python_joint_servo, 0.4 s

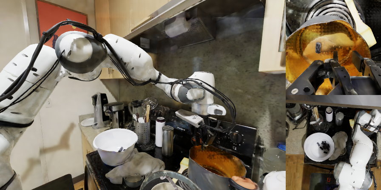R joints -6 33 -19 -87 15 122 -8, 675 -246 190, 5 -1 -100, 37 93 1, 27. Camera 134 -459 502, 64 76 -13, 76 -65 -1
arm.servo_j([-0.096, 0.574, -0.329, -1.520, 0.256, 2.133, -0.140])
arm.gripper.move(0.027)

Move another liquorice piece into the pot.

arm.servo_j([-0.017, 0.412, -0.303, -1.774, 0.189, 2.247, -0.234])
